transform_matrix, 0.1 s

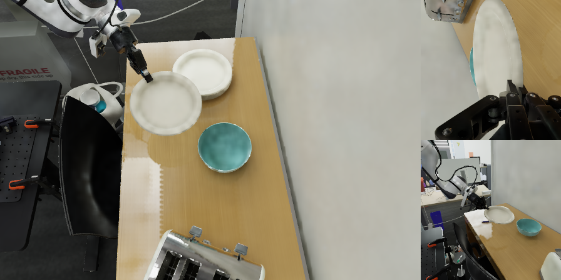R 540 182 160, 48 -73 -49, -27 40 -87, 6. Camera 692 -448 930, 4 46 -89, 100 -7 1
matrix: -0.833 -0.273 0.482 0.540 -0.554 0.401 -0.730 0.182 0.006 -0.874 -0.485 0.160; gripper: 0.006

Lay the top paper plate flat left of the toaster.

matrix: -0.848 -0.269 0.457 0.518 -0.530 0.430 -0.731 0.156 0.000 -0.862 -0.507 0.138; gripper: 0.000
